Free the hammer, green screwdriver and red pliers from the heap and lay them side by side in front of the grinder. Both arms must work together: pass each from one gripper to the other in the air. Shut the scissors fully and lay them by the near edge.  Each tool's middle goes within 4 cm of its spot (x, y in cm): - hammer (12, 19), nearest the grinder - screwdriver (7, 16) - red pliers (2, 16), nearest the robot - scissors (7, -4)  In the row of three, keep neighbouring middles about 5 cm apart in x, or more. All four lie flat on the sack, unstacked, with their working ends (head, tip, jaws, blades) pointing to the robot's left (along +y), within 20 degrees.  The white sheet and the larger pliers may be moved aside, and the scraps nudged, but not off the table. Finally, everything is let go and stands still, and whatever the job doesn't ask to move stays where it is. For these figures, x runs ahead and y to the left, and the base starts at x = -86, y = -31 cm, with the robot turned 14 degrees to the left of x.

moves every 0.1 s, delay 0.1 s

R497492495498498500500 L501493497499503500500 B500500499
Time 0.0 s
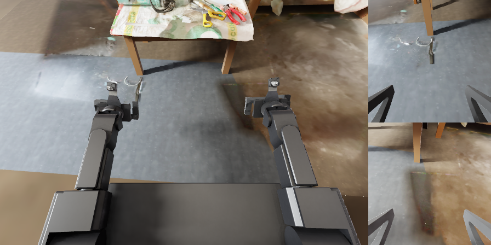C559 R574627352509551586599486498099e580606233 L438630349491553584599513502099e432606231

R492485490496496500500 L502485495499506499500
R488463483495493501494 L501468491499512499488
R487454474493490500494 L498455488499516501488
R487445471494489499492 L495447488501516502484
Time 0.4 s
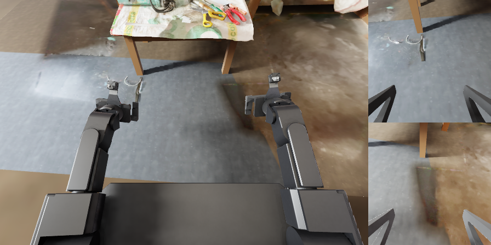C559 R569618346501561579599489507093e581606233 L441624345507559581598509485086e427604230

R485444472494490500500 L498447488501517500492
R484442473494490500493 L500449487500517500487
R484442474494489500495 L497449488500516502492
R486439477495489499492 L499448489501517501486
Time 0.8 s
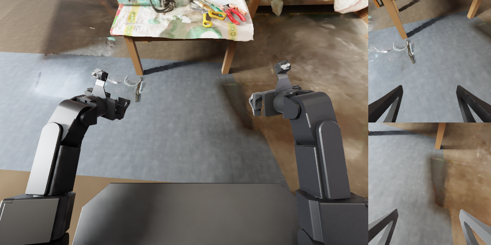C559 R562602332489574567597495522085e590602235 L444609338529563573592504460069e413598230

R485438478496489499495 L499446491501517501491
R485441477496489500493e603429549 L498448491500517502487
R487446474495487495500e622392561 L499448491501517501492
R495463478496489491500 L499456492501514501487
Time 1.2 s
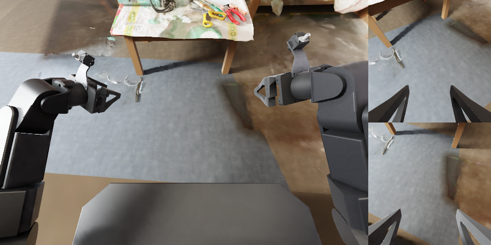C559 R557581324477580556594504533076e608588247 L445592333548563561579500438052e401590234

R492477485500491494500 L499468494501510502492
R487494488497495501500e509481512 L502476495501508501495
R492496490497496499500e511477512 L502479495501507501500e481479507
R500490496500497497500 L501481496501506502500e479478505
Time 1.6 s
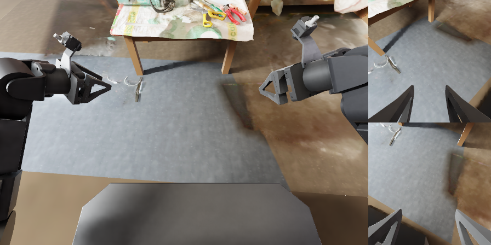C559 R554574320476581553592501540076e624570257 L446583331555564554571498429043e394583238

R499494496 L499487497501504503500
R498499496e509482505 L501487499502503501500
R498499497e511477506 L503488497501503500500
R502499496500498497500 L501486497501504500500e486483504
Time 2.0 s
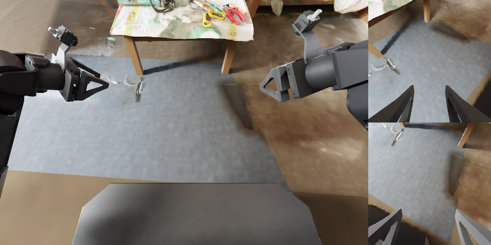C559 R554573320476581553591501541076e627564260 L446581330557564551568498427043e390578239

R500500496 L501485497501504501500e483479504
R499501496e508482504 L498487497501503503500
R499500498e510477506 L501488498501503501500
R504499499 L502492498
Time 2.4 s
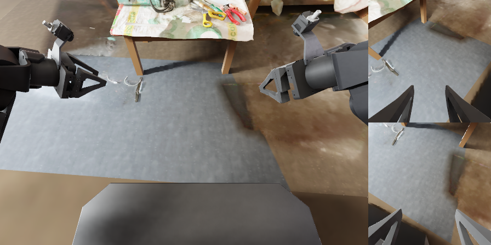C559 R554573319476582552591500542076e629560261 L446578329559565548565498424043e387574240

L500493500
L500493500
L499493500
L499494499
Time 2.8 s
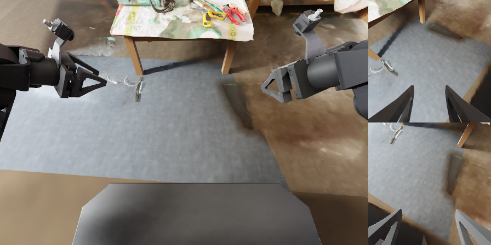C559 R554573320476582553591500542076e630557262 L446577329559565548565498424043e386574241

L500495499
L501496500
L501497500
hold
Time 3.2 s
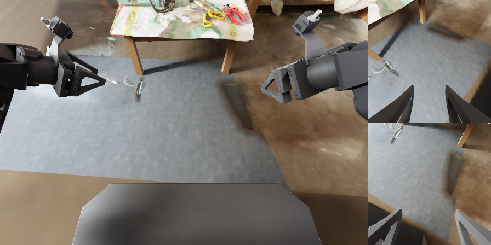C559 R554573319476582552591500542076e631556262 L446576329559565549564499423043e386573241

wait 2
B505501500
B510501500
B515502500
B519502501
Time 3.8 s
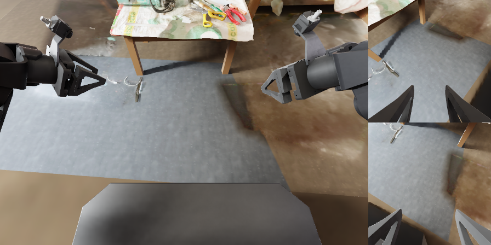C559 R554573320476582552591500542076e631556263 L446576330559565549564499423043e386573242

B520502501
B520503501
B520503500
B520503500
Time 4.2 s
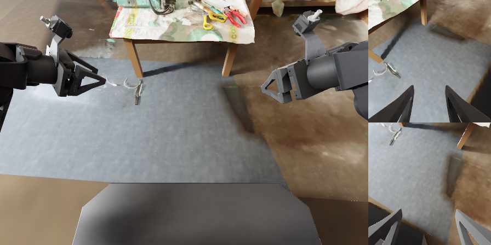C560 R553574321476582552591500542076e630557264 L445577331559565549564499423043e386574242

B520503500
B520503500
B520503501
B520503501
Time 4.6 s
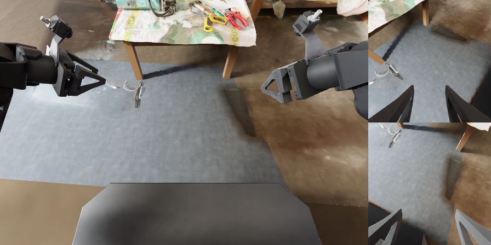C560 R553572319476582552591500541076e629556261 L445576329559565548564499423043e384573242

B520502501
B520502500
B520502500
B520503501
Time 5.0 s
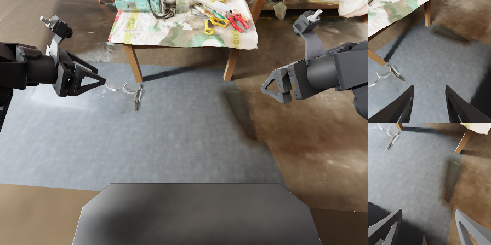C560 R553574321476582552591500542076e630557263 L445577330559565549564499423043e386574242

B520503501
B520503501
B520503501
B520503501
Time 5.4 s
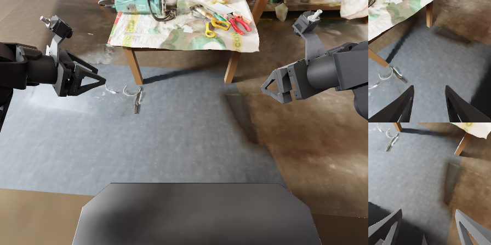C560 R548573318476582552591500542076e625557261 L440577327559565549564499423043e381574239

B520503500
B520503500
B520503501
B520503501
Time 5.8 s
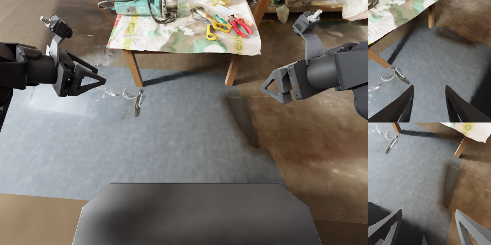C561 R554576316476582552591500541076e631560258 L447580327559565548563499423043e386577239

B520503501
B520503501
B520502501
B520502501
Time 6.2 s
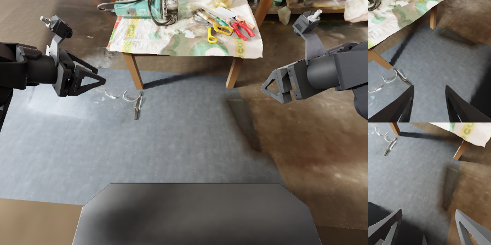C560 R550572318476582552591500542076e626555261 L442575328559565549564499423043e382572240

B520502500
B520503500
B520503501
B520503501
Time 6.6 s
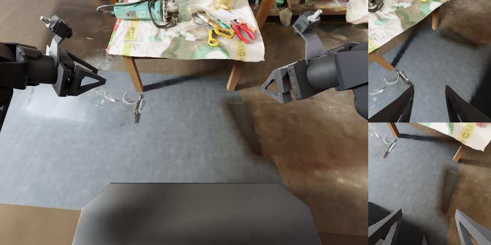C559 R553570320476582552591500542076e630554262 L445574329559565549564499424043e385571240

B520503501
B520503501
B520503500
B520503500
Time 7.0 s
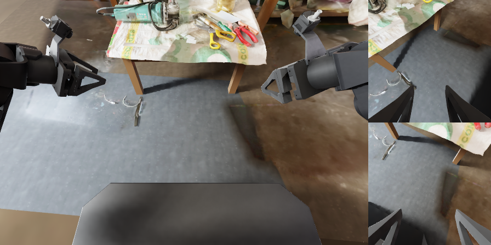C560 R557575319476582552591500542076e634558261 L449578329559565548564499423043e389575241

B520503501
B520503501
B520503501
B520503501
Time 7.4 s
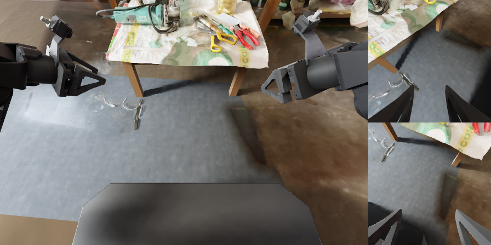C560 R556571319476582552591500542076e633554261 L448574329559565548564499423043e388571241

B520503501
B520502500
B520502501
B520502501
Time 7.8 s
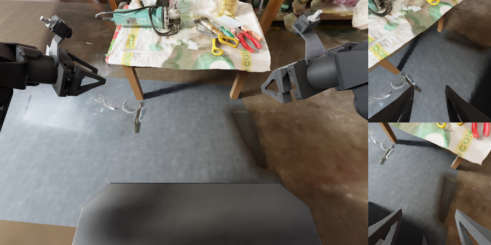C559 R551571319476582552591500542076e628554262 L443575329559565548564499423043e383572242

B520503501
B520503501
B520503500
B520503501
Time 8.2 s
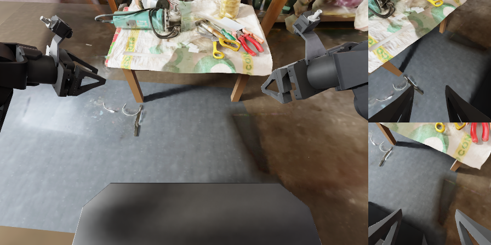C560 R553579322475582552590500544076e631562266 L445582329558565550566499425043e387579240

B520503501
B520503500
B520503501
B520503501
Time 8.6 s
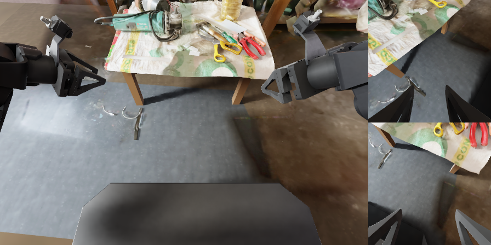C560 R554572317476582552591500542076e630555259 L446575327559565548564499423043e386572239

B520503501
B520503501
B521503501
B521502500
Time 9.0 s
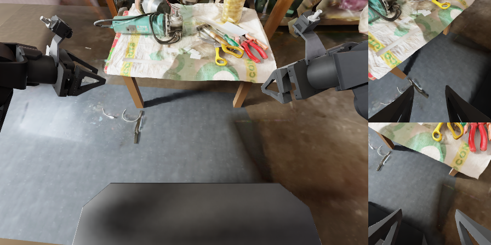C560 R555571320476582552591500541076e632554262 L447574330559565548564499423043e387571242

B521502501
B520502501
B520503501
B520503501
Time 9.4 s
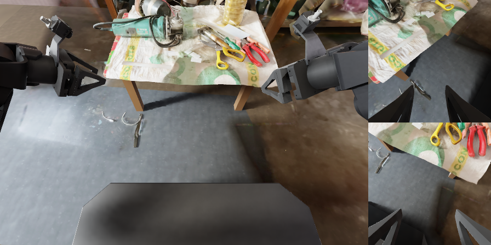C560 R554573322475582552590500544076e632556266 L446576329558565550566499425043e387574240

B520503501
B520503500
B520503500
B520503501
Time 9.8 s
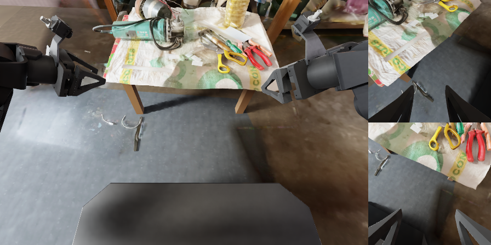C560 R553574319476582552591500542076e629557261 L445577329559565548564499423043e384574241

B520503501
B520503501
B520503501
B520503501
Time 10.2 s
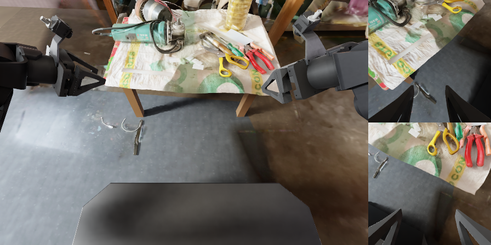C560 R551572320476582552591500542076e627555262 L443575329559565549564499423043e383572241

B520503501
B520502500
B520502500
B520502501
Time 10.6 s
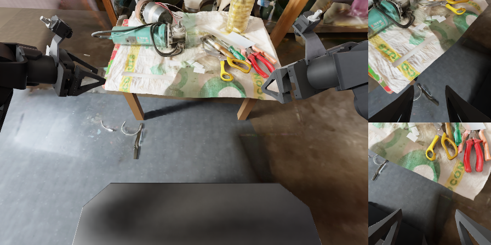C560 R553572319476582552591500542076e629555262 L445575329559565548564499423043e384572242

B520503501
B520503501
B520503501
B520503501
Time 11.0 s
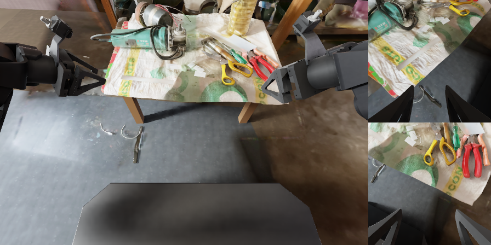C561 R557574321476582552591500541076e633557263 L449577332559565548564499423043e388575244

B520503500
B520503501
B520503501
B520503500
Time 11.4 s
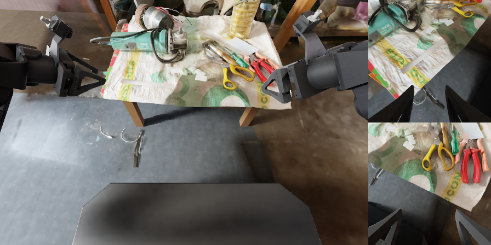C560 R552574321476582552591500542076e628557263 L444577331559565548564499423043e384575244

B520503501
B520503501
B520503501
B520502501
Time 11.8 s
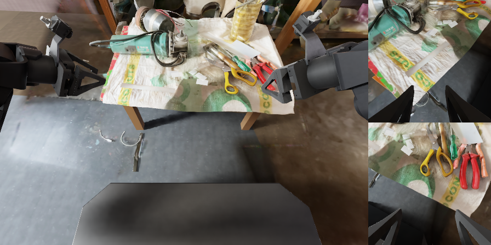C560 R556572323476582552591500542076e633555265 L449575333559565548564499423043e388572246

B520502501
B520502501
B520503501
B520503500
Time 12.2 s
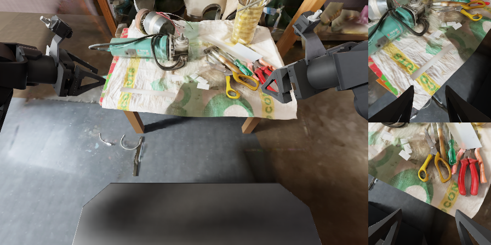C560 R554572322476582552591500542076e630555264 L446575332559565548564499423043e385573244

B520503500
B520503501
B520503501
B520503501
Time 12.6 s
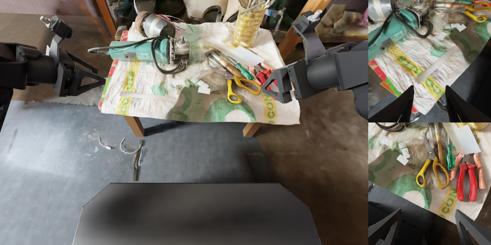C561 R550576320476582552590500543076e627559263 L442579328559565549565499424043e383576240

B520503501
B520503501
B520503501
B521503500
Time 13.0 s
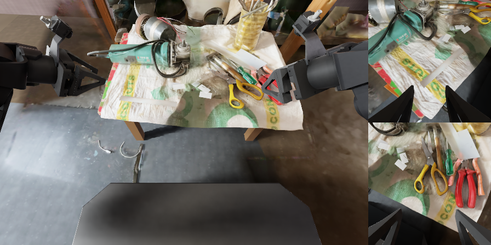C560 R553574319476582552591500542076e630557261 L446578329559565548564499423043e385575241

B521503500
B521502501
B520502501
B520502501
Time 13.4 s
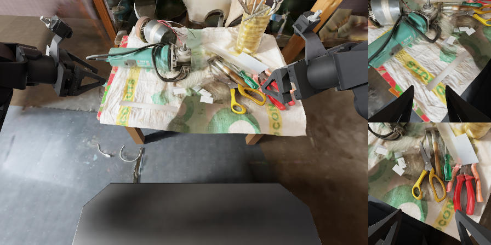C560 R554574320475582552590500543076e631557263 L446577328558565549565499424043e387574239

B520503501
B520503501
B520503500
B515502500
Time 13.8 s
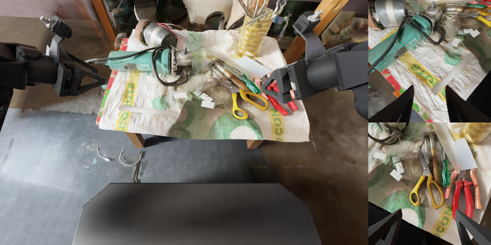C560 R555573322476582552590500543076e633557264 L447577330559565549565499424043e388574242

B510502500
B505501500
hold
hold
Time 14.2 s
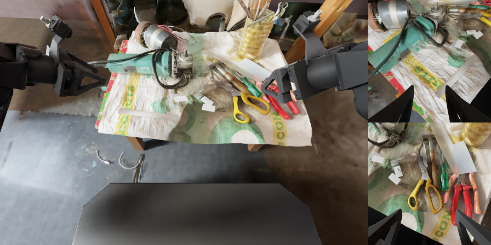C561 R557576321476582552591500541076e633559264 L449579332559565548563499423043e388576245

hold
R497502502499500497500
R493505505497500495500
R485509512494500492500
R478514517491499490500e477473553
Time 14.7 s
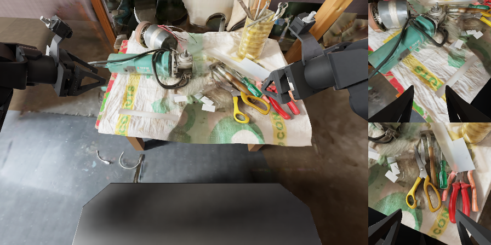C561 R556578322483586548591495540076e630555270 L449579332559565548563499423043e388576245

R475515520490499488500e475451562
R482514519490499484500
R479516518490498485495
R478517517490498486495e459460547
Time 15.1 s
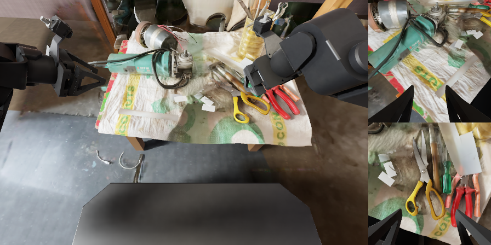C561 R548584329498594535589486543074e621541289 L449579332559565548563499423043e388576245

R486510513494499490500e471468531
R491507513497500492500
R493512509496500494500
R490515507495500494500
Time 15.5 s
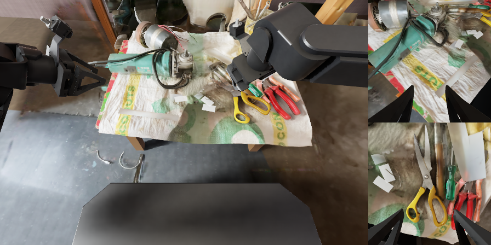C561 R544588333509596528588479544071e611531300 L449579332559565548563499423043e388576245

R490512506495500495500e477484516
R492507505497499496500e481479514
R496501508501499496500
R497505504
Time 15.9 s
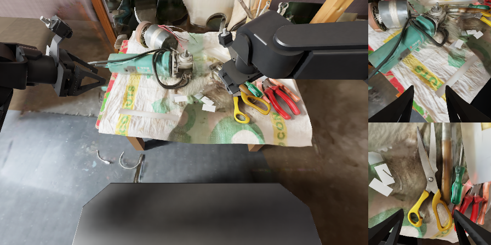C561 R542591335514596523586477545071e605528304 L449579332559565548563499423043e388576245

R497509502
R496509502499499498500e487487508
R495510502e484483509
R496502503500498497500
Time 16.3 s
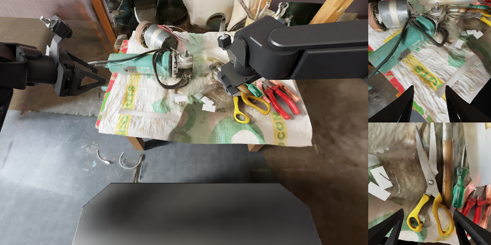C561 R543596334516597520586476546071e604526305 L449579332559565548563499423043e388576245

R496498504
R496499501
R496499501
R496499501
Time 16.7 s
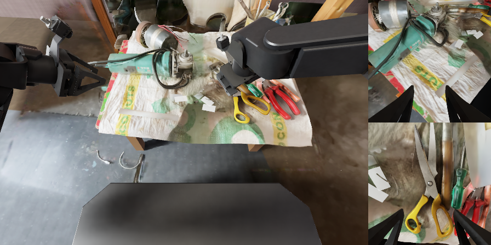C561 R543595336516596521586476545071e602524306 L449579332559565548563499423043e388576245

R496499501
R496499501
R497499500
hold
hold
